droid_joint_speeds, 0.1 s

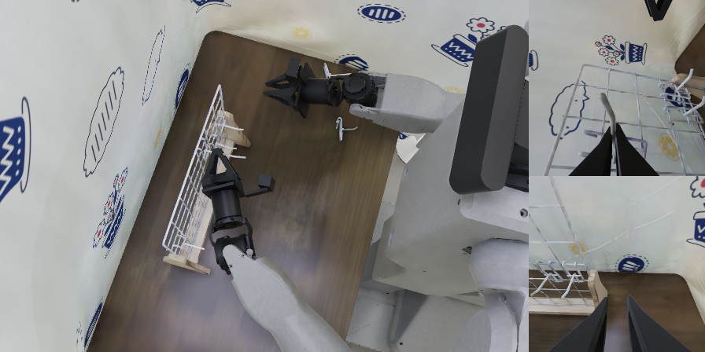R joints 31 -5 -1 125 -7 -25 -1, 444 -223 271, 93 6 -38, 4 -100 -4, 20. L joints 3 28 -32 -105 -53 -27 10, 502 -32 322, 45 -89 -6, -19 -3 -98, 3. Camera 311 264 1431, 7 -24 -97, -96 -28 0

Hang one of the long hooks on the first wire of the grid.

[0.00, 0.00, 0.00, 0.00, 0.00, 0.00, 0.00, 0.78, 0.01, -0.02, -0.02, 0.12, -0.19, -0.05, -0.21, 1.00]
